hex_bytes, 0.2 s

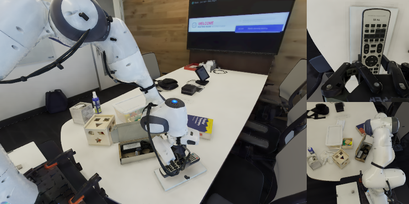R 105 585 494, 11 99 5, -44 0 90, 49. Camera 648, -1 45 89, 100 3 0

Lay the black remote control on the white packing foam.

8067FF86C8007F8806E64
